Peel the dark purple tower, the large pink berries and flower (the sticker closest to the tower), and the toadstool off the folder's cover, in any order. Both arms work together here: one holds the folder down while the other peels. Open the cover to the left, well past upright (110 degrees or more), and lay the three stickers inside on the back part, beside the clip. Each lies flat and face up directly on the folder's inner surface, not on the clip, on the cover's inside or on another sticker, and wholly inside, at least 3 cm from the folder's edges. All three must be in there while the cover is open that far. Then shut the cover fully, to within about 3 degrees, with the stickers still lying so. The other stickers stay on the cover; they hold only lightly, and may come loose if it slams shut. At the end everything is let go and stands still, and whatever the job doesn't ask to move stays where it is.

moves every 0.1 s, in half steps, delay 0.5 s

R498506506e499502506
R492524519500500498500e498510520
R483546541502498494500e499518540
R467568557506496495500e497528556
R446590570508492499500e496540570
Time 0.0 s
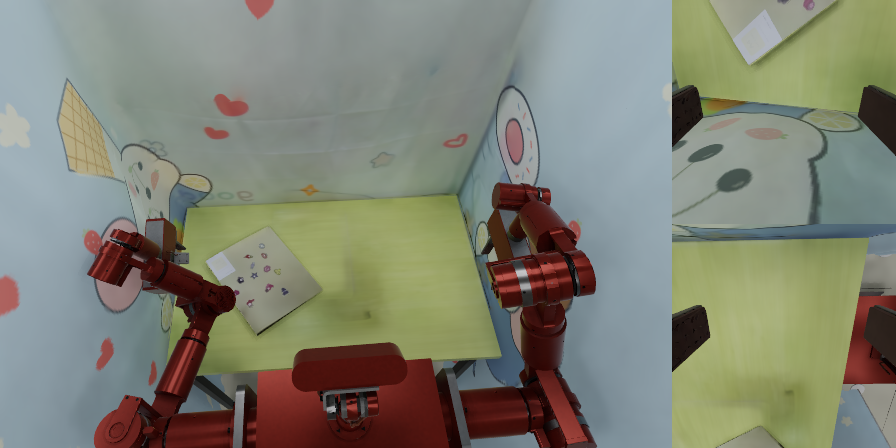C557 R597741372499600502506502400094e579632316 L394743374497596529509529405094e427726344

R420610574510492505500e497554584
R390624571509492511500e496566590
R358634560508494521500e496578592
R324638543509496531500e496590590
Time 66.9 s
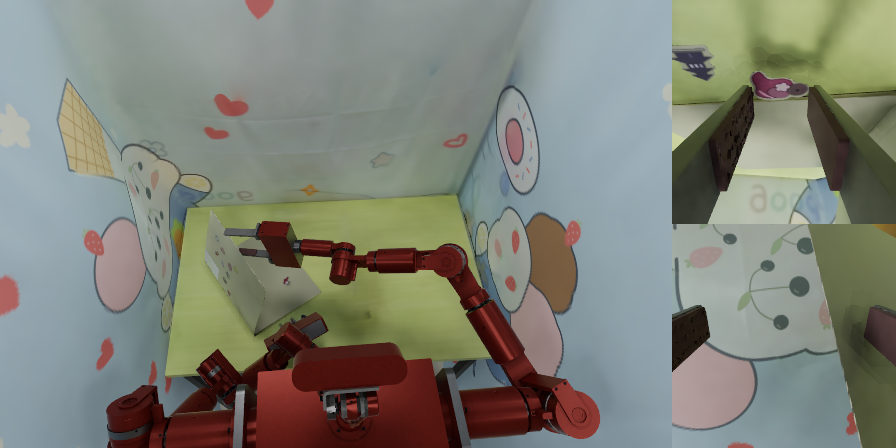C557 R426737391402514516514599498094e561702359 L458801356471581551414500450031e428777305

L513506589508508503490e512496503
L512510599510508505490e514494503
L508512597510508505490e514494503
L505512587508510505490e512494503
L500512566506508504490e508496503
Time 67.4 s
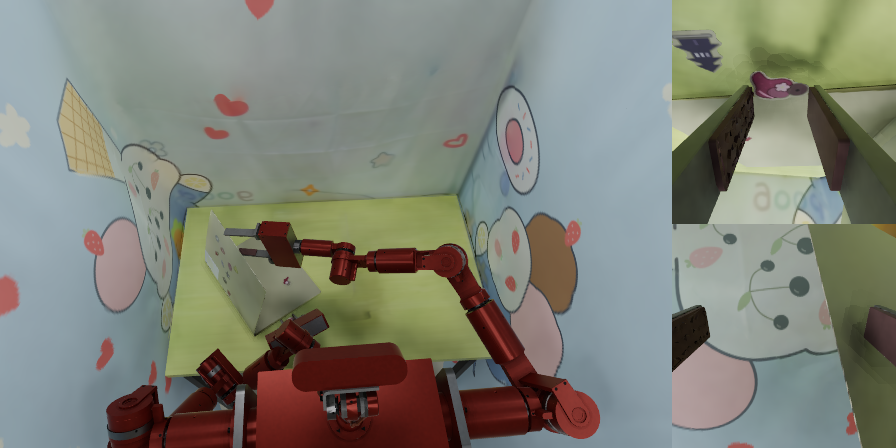C557 R426737391402514516514599498094e561702359 L459801362471580553413501451031e429776305

L499508540504506504490e506498501
L501502514e502500500
hold
hold
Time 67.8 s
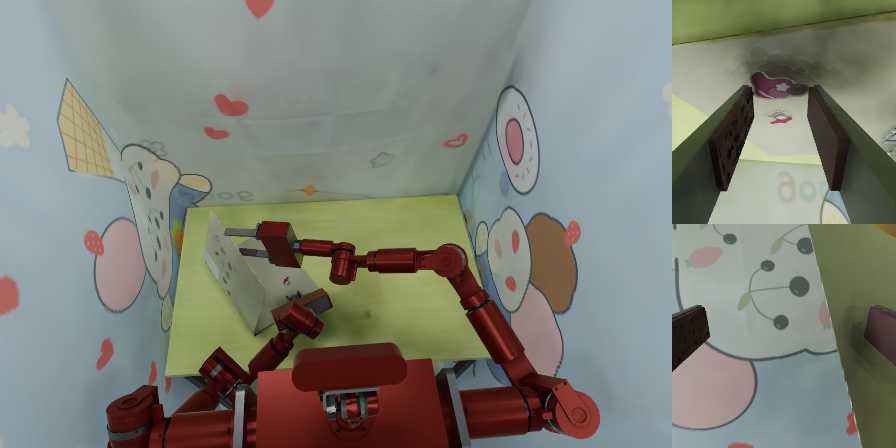C557 R426737391402514516514599498094e561702359 L461803382472575560410501457031e431775305

hold
hold
L500500500500500500514
L500500500500500500514
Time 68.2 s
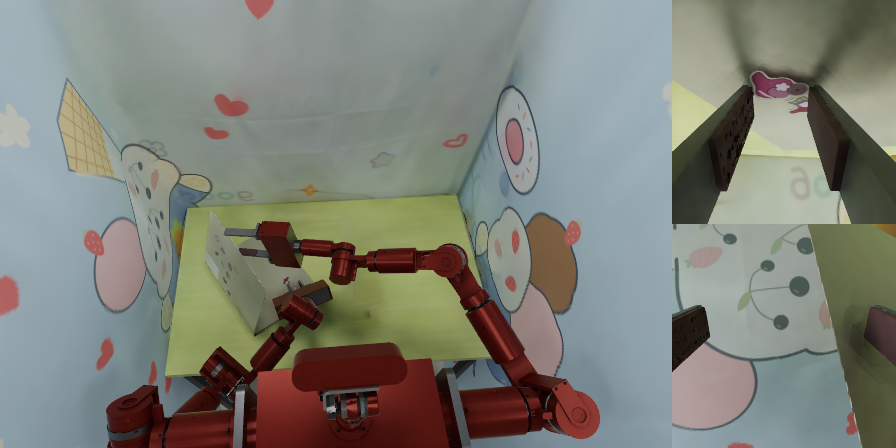C557 R426737391402514516514599498094e561702359 L461805390473573563408500460031e432775306

L500500500500500500506
hold
hold
hold
L500480500
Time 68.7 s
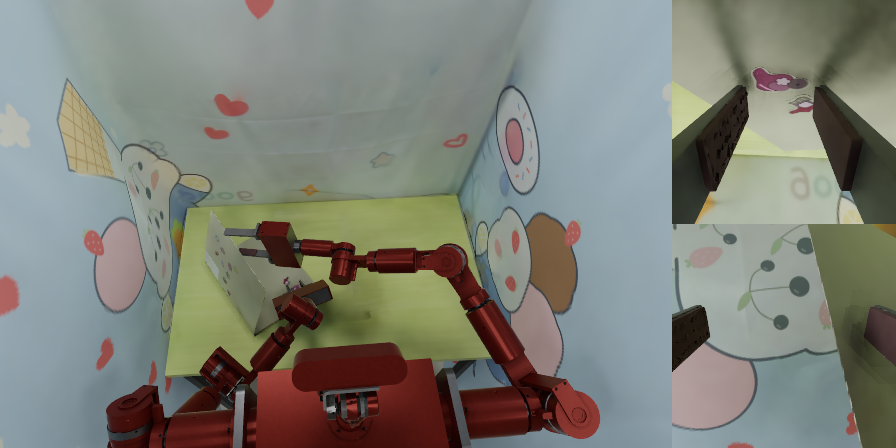C557 R426737391402514516514599498094e561702359 L461805390473573563408500460041e432775306

L500460500
L502470502
L500492500e493496513
Le491498509
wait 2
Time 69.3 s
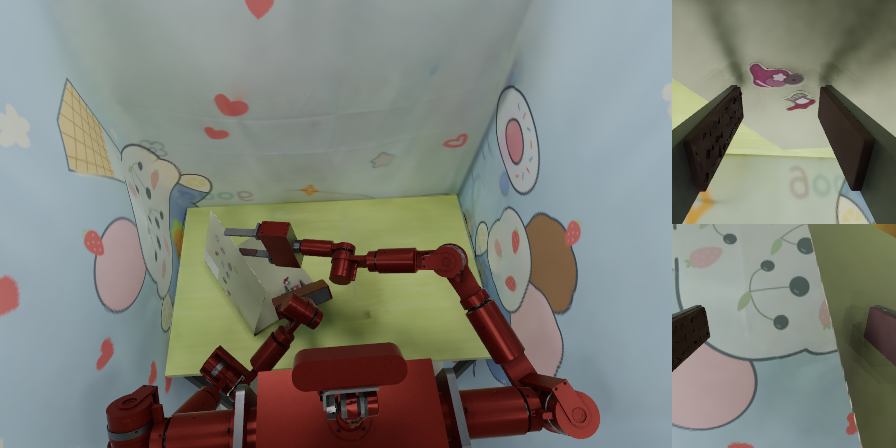C557 R426737391402514516514599498094e561702359 L461802389472573562409500460044e432774306

hold
L509500487498496498500e504498502
L528504448493490493500e514492503
L546506406489486491500e524488504
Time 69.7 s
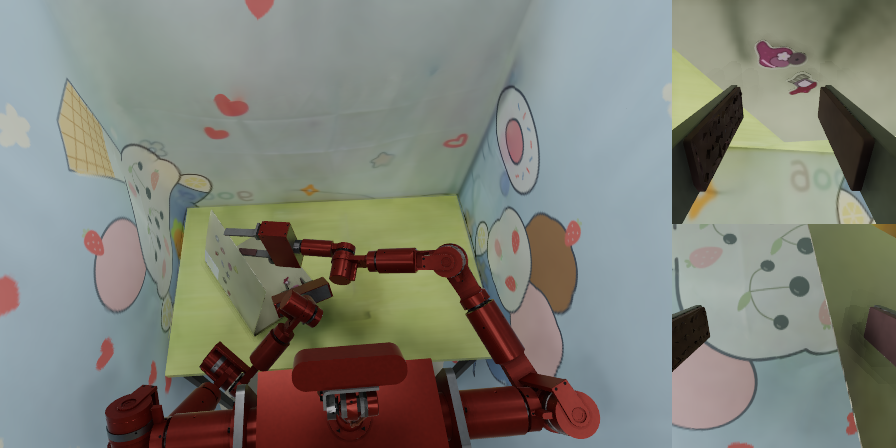C557 R426737391402514516514599498094e561702359 L462800389473573563408500460044e433773309

L546502385487482493500e528486504
L533498394488482495500e528486506
L514498431492488499500e516490503
L504498472e508496501
L500498496
